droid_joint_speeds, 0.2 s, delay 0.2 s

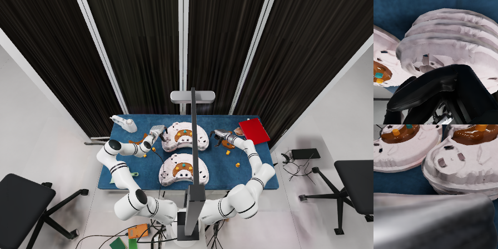R joints 38 -100 71 -40 -50 -32 -54, 512 -186 66, -28 64 -72, 93 37 -3, 74, tips -19 82 133, -29 142 144, -35 81 101, -52 80 94, -58 82 63. L joints -63 -72 -15 -87 4 33 37, 509 149 121, -5 -59 -81, 100 -5 -3, 57, tips 11 84 133, 24 130 148, 29 81 93, 42 77 76, 60 72 74. Camera -174 23 1278, 56 -1 -83, 1 -100 2

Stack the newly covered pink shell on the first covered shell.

[0.00, 0.00, 0.00, 0.00, 0.00, 0.00, 0.00, 0.21, 0.000, 0.000, 0.000, 0.000, 0.000, 0.000, 0.000, 0.000, 0.000, 0.000, 0.000, 0.000, 0.000, 0.000, 0.000, 0.81, -0.33, -0.95, 0.54, 1.03, -1.06, -0.01, 0.21, 0.001, -0.010, 0.008, -0.001, 0.013, 0.001, 0.000, 0.000, 0.000, 0.000, 0.000, 0.000, 0.000, 0.000, 0.000]
